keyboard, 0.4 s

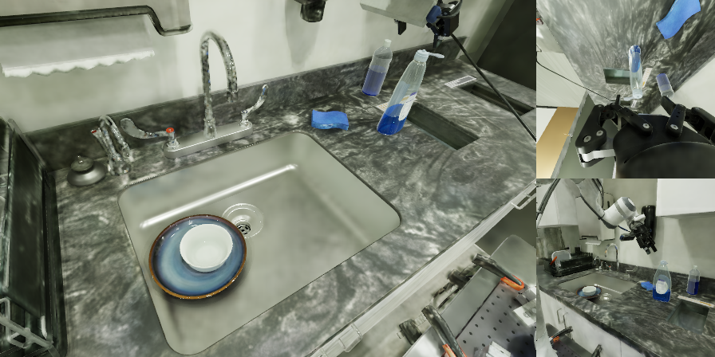R 363 204 688, 46 82 34, -60 1 80, 88. Camera 479, 5 70 71, 100 -7 0

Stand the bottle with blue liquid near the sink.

> d17 f32 w17 q1
